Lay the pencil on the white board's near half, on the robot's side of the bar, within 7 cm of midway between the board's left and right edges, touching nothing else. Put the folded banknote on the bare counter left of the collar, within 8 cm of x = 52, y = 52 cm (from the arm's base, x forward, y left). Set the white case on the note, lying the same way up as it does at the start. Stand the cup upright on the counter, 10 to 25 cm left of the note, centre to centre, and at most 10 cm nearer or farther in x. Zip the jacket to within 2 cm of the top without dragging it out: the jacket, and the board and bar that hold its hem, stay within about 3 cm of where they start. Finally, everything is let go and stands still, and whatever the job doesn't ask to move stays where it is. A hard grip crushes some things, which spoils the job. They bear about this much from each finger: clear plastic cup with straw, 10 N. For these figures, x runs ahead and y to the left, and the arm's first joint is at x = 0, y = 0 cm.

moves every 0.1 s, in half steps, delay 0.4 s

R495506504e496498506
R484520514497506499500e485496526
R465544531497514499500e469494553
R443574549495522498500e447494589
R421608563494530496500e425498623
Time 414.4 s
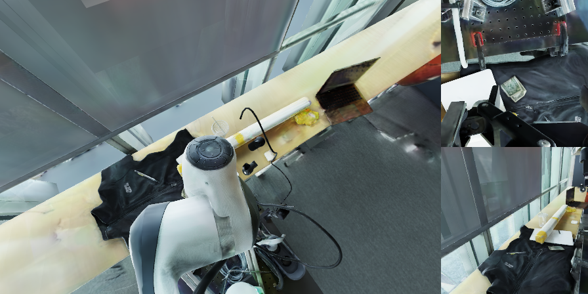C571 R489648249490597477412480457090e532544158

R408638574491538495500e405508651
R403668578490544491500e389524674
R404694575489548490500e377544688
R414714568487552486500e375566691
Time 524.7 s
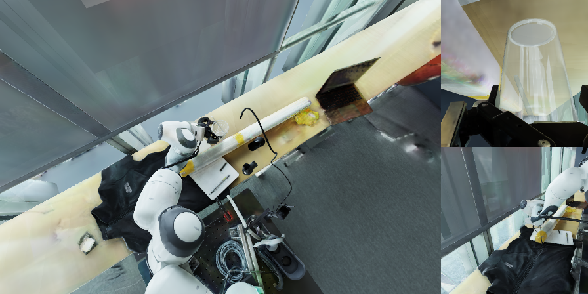C571 R504729354572562531460500592090e472633229

hold
hold
hold
hold
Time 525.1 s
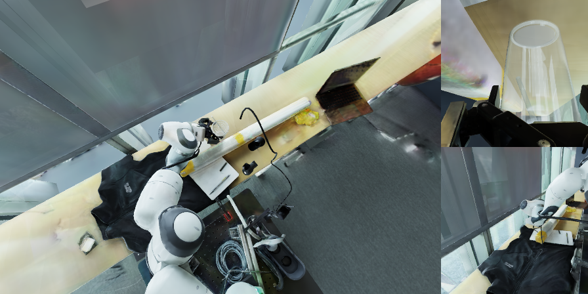C571 R504729354572562531460500592090e472633229

hold
R503496501
hold
hold
hold
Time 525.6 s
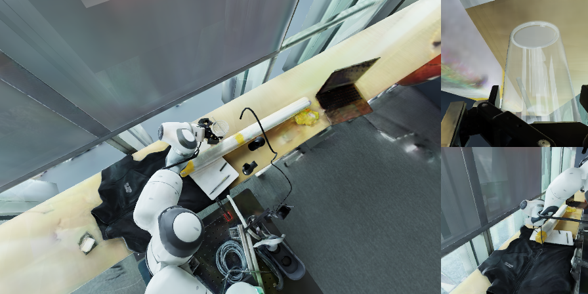C571 R504729353572562531460500592090e472633228

hold
hold
R500506500
R500508500
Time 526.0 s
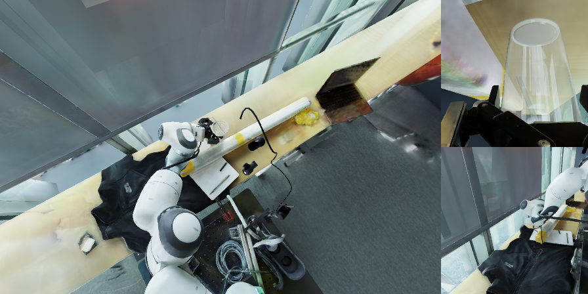C571 R504729354572562531460500592090e472633228

R500508500
R500508500
R500508500
R500508500
R498508501
R498506501
R496504502
R497502503
R497502503
R497502503
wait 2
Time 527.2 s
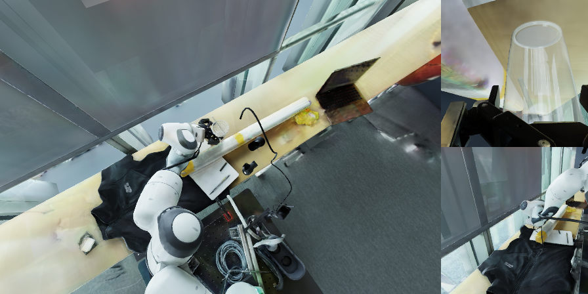C571 R504730353572561532460500592090e471633228

hold
hold
hold
hold
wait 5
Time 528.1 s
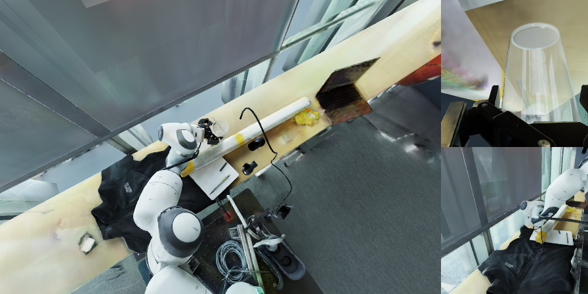C571 R504730354572561532460500591090e472633228

hold
R501500497497500499489
R501500497497500499489
R501500497497500499492
hold
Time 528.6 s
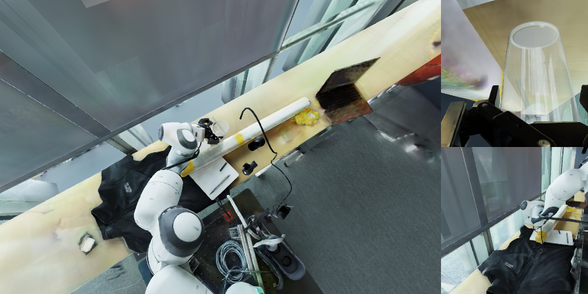C571 R504730354572562532460500591090e472634228

hold
hold
hold
hold
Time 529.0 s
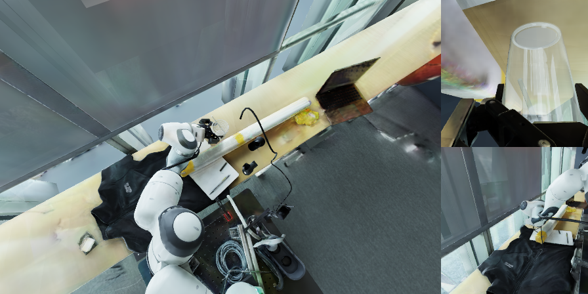C571 R504730354572562532460500591079e472634228

hold
hold
R500488500
R500478500
R502466499
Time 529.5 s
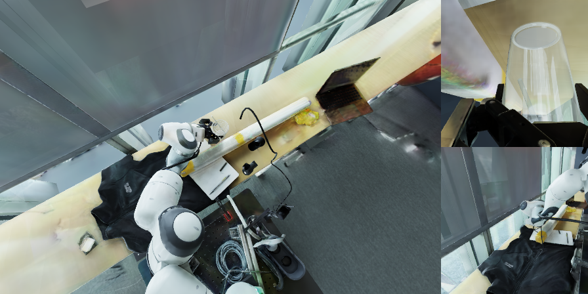C571 R504730354572561531460501591079e472634228

R503456501
R499442498
R496434495
R491422491
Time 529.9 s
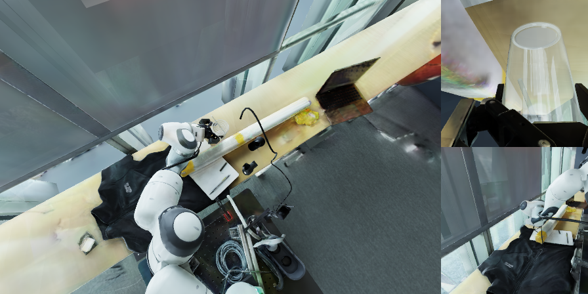C571 R504729354572561532459501591079e472633229

R487416486
R489434481
R495454478
R503474477
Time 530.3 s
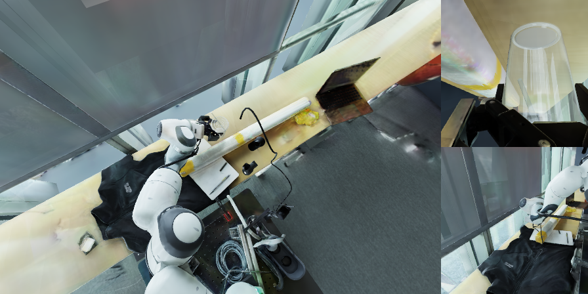C571 R503723356572561532459501591079e472630228

R507484477
R508488479
R505486482
R504486485
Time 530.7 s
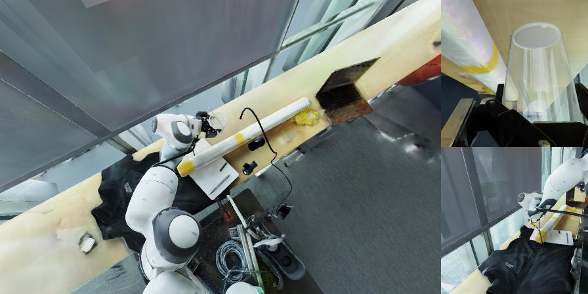C571 R501716357572562532459501591079e470626228

R508490488
R512494493
R512500497
R508502503
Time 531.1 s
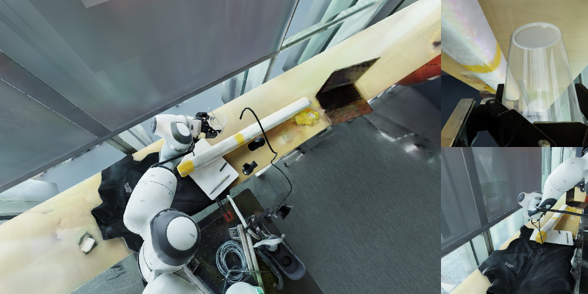C571 R501715355572562531459501591079e469625227

R503502507
R499502507
R496502506
R496502506
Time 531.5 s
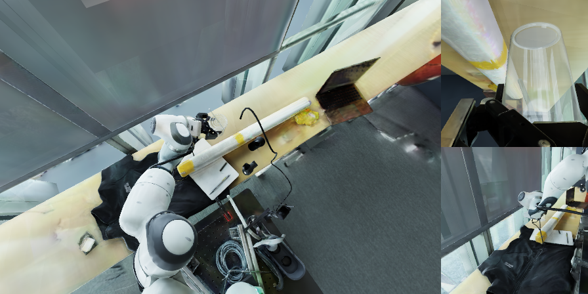C571 R502714353573562530460502592079e468623226

R497502503
R497502503
R499502503
R499502503
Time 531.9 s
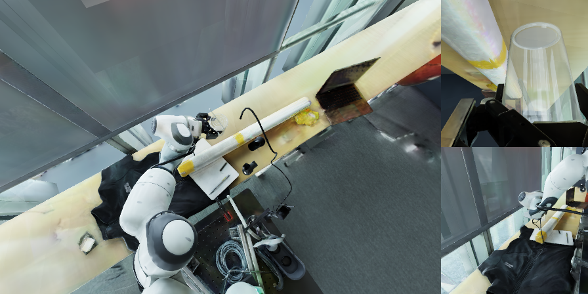C571 R502714354572562531460501591079e468623226

R499502503
R499502503
R499502503
R499502503
R499502503
R499502503
R478494499503490501500
R456488493503480501500
R434480479500468500500
R421472460497464499500
R433468453497466497500
R436464445495466498500
R440462443495464498500
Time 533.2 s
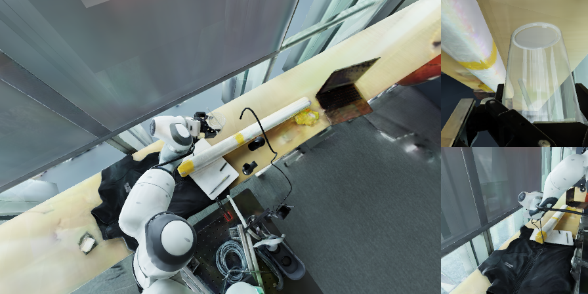C571 R496714356569561539451499587079e466622223

R452466447495468498500
R450466441495466498500
R446468438495462498500
R454470441495466498500
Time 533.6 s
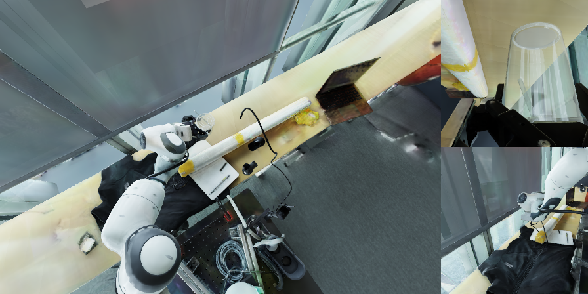C571 R484712353561561551437498578079e460618217

R452470436495464498500
R449468435497462497500
R458470440497468497500e475464434
R465472441497464497500
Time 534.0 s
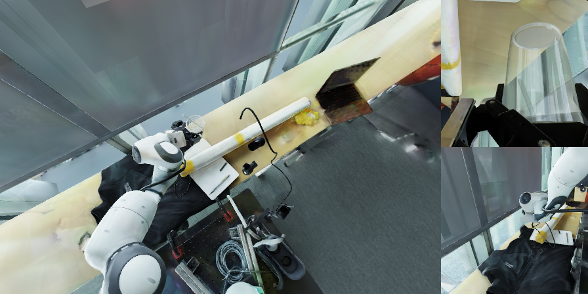C571 R471709347549561562422499562079e455612208

R466474443497458497500
R462472438497460497500
R457472434498466496500
R451470430498472496500
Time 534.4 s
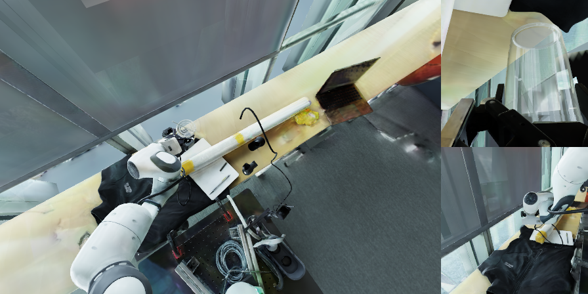C571 R461708341538561570412499548079e452609201

R444468428498476496500
R444468428498480496500
R443466431498480496500
R463468446501486497500
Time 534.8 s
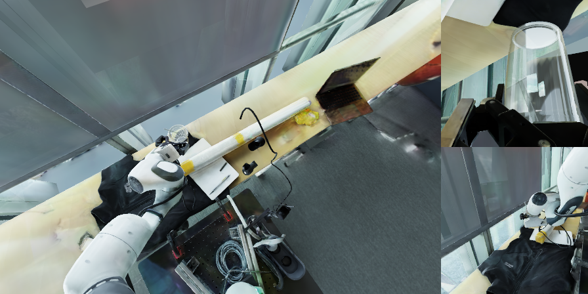C571 R451707333521562576404499528079e449607193

R466468447501486497500
R463468446501484497500
R453468442501482497500
R466468454501486497500
